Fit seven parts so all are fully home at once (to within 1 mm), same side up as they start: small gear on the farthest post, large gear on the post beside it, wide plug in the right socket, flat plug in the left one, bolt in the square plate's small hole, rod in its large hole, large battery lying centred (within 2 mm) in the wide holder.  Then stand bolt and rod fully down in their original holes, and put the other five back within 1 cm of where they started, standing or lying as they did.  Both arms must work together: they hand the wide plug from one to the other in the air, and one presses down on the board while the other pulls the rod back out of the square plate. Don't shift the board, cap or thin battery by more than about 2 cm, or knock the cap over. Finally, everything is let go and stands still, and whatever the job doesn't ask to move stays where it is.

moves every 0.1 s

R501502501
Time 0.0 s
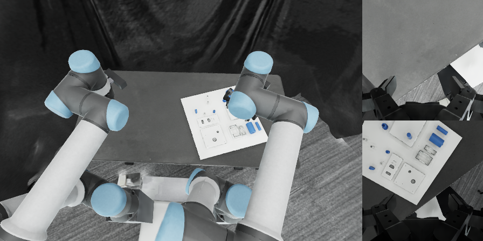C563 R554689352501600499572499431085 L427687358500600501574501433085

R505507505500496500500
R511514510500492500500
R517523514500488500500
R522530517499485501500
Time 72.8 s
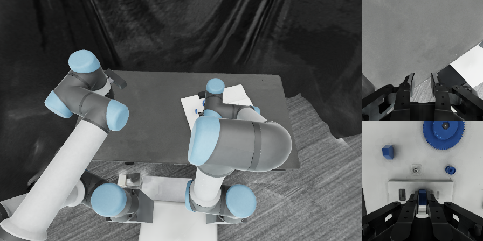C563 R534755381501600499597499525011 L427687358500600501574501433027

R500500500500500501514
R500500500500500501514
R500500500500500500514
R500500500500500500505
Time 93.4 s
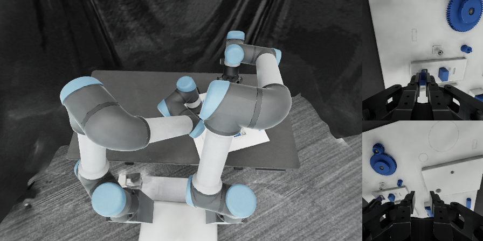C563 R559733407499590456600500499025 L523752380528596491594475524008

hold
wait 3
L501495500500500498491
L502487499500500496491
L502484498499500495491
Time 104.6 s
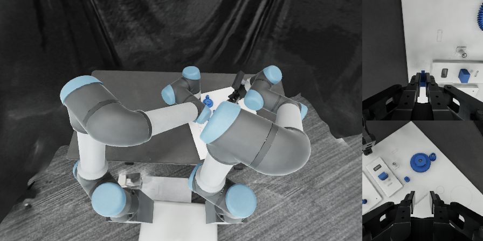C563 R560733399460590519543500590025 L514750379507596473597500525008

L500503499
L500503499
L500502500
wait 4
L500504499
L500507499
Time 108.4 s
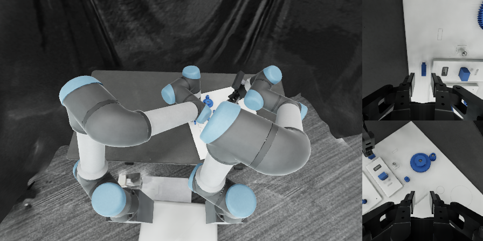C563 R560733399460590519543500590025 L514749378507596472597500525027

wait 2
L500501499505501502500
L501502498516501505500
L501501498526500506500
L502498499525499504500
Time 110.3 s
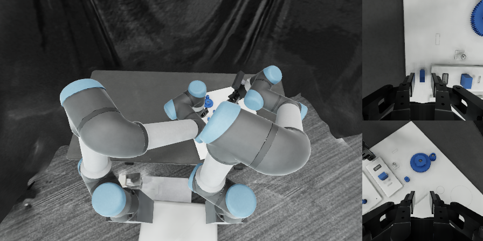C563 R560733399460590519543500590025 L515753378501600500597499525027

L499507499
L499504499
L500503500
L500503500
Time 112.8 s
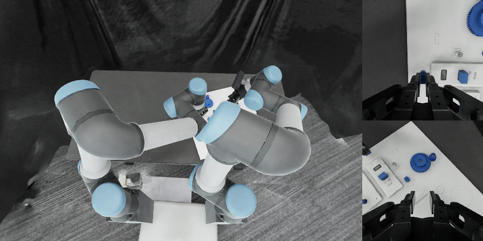C563 R560733399460590519543500590025 L514748378500600500597500525008

hold
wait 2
L503502500500500498491
L511505500499500491491
L520508501498500483491
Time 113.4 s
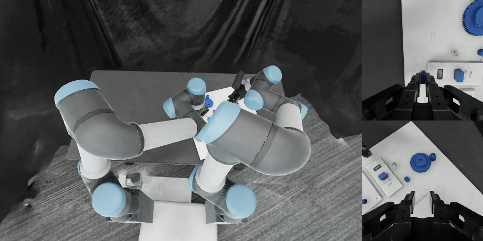C563 R560733399460590519543500590025 L517749378507600500597493525008

L524508501497501478491
L521506501497501479491
L514504500498501485491
L505503500499500493491
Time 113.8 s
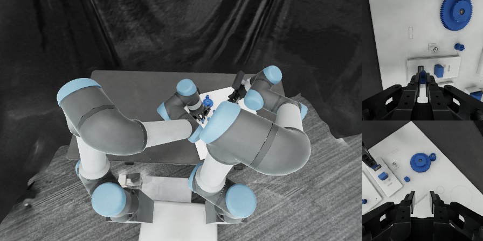C563 R560733399460590519543500590025 L524749379530595498593471524008

L500504499
L498504499
L499503500
L499503500
L499503500
L499503500
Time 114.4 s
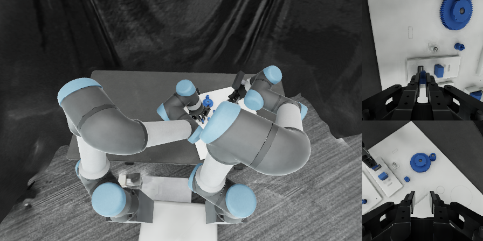C563 R560733399460590519543500590025 L524750379531595498592470524008

hold
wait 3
L499501499
L498503499
L498504499
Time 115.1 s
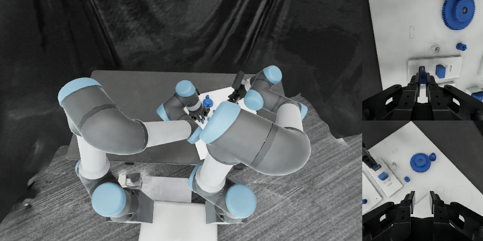C563 R560733399460590519543500590025 L524751379531595498592471525008

L500505500
L500505500
L500504500
L500503500
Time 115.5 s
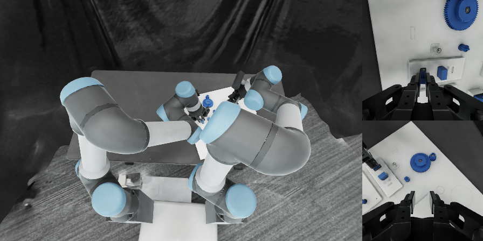C563 R560733399460590519543500590025 L524752379531595498592471525008

L500502500
L499502500
L499502501
L498502501
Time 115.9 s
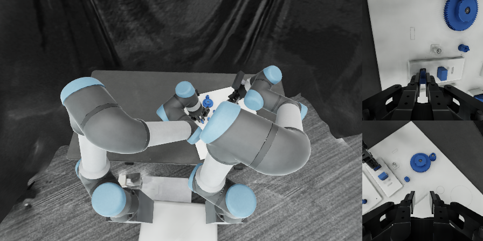C563 R560733399460590519543500590025 L524752379531595498592470524008

L498502501
L499501501500500505491
L501501501501500510491
L501502500501500513491
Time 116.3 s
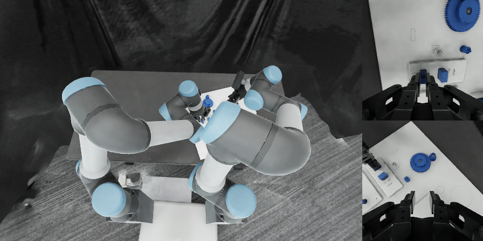C563 R560733399460590519543500590025 L524753379524597498594477524008

L501501500501500512491
L501501500501500510491
L501501500501500509491
L501501499501500509491
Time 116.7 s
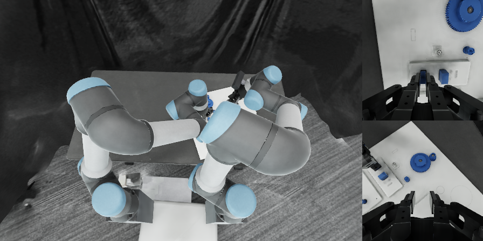C563 R560733399460590519543500590025 L525753379512599499596488524008

L501501499501500509491
L502502499501500509491
L502502500501500507491
L501503499500500505491
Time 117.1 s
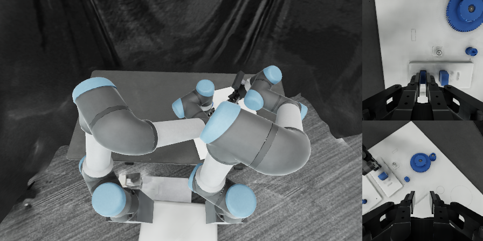C563 R560733399460590519543500590025 L525753379502600500597498524008

L501502499500500503491
L501502499
hold
L501501499
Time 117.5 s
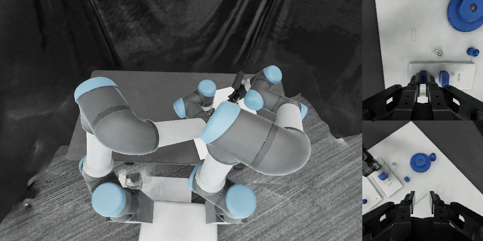C563 R560733399460590519543500590025 L525754379501600500597500524008

L501501499
L501502499
hold
hold
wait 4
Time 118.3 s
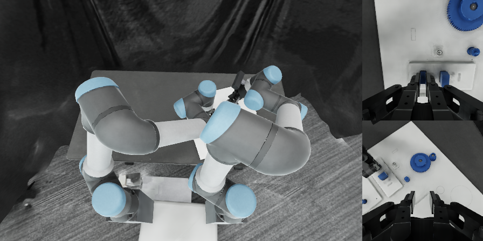C563 R560733399460590519543500590025 L525755379500600500597500524008

L500500500500500500514
L500500500500500500514
L500500500500500500514
L500500500500500500505
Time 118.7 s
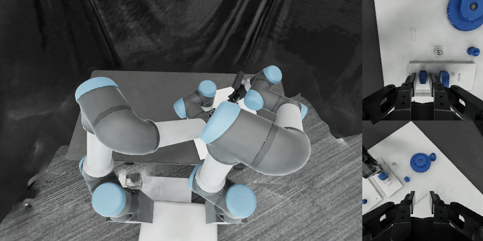C563 R560733399460590519543500590025 L525755379500600500597500524022

L500497500
L500494500
L500489500500500500505
L500484500501500500505
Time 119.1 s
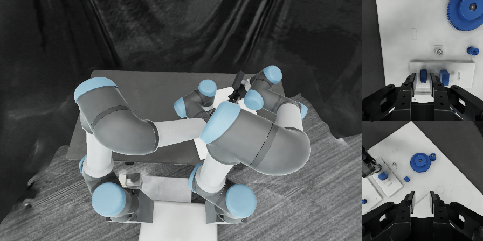C563 R560733399460590519543500590025 L525754379500600499597500524023

L501487500
L501488500
L501489501
L501489501
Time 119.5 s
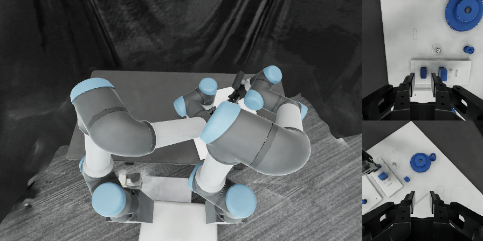C563 R560733399460590519543500590025 L525750379500600500597500524027

L501493501
L500496500
L500496500
L500496501
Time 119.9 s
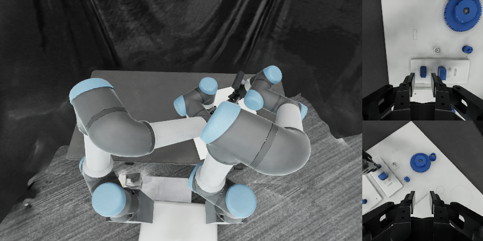C563 R560733399460590519543500590025 L525749379500600500597500524027

L500497501
hold
hold
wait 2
L502501501496500500500
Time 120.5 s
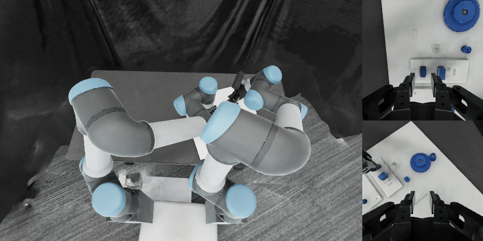C563 R560733399460590519543500590025 L525748379500600500597500524027

L509503503487500499500
L516504507477500497500
L520503512471499495500
L519501515472498493500
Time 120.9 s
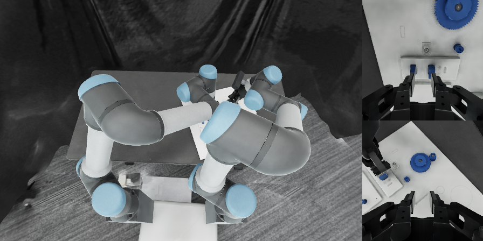C563 R560733399460590519543500590025 L530748381504597477597501524027

L514500513480497494500
L506501506491498497500
L501503501
L499504500
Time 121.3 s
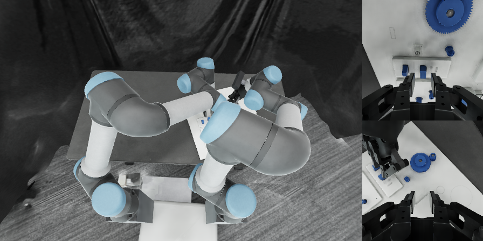C563 R560733399460590519543500590025 L533748384511592462596500527027

L500503500
L500503500
L500503500
L500502500
hold
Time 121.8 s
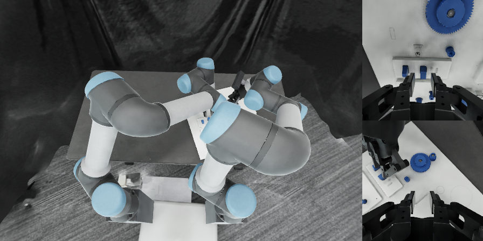C563 R560733399460590519543500590025 L533748384511592462596500527027

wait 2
L500506500
L500510500
L500511500
L500509500
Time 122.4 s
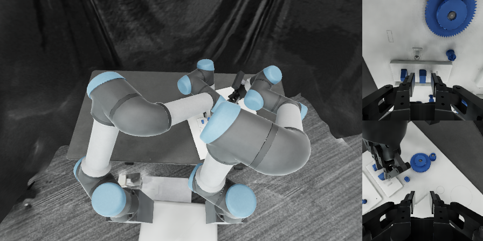C563 R560733399460590519543500590025 L533751385511592462596500527027

L500509499
L499510499
L499509499
L499505499
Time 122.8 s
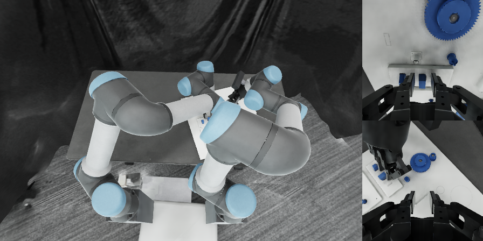C563 R560733399460590519543500590025 L534754385511592462596500527027

L499503499
L499501499
hold
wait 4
L499500500499500500473
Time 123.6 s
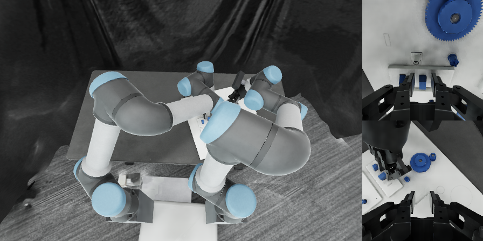C563 R560733399460590519543500590025 L533754385511592462596500527027

L499500500499500500473
L500500500500500500474
L500500500500500500489
L501499500500500500489
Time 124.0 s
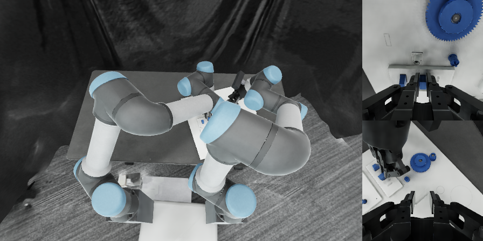C563 R560733399460590519543500590025 L533754385511592461596500527011

L501497501500500500489
L501496501
L501495501
L501493500
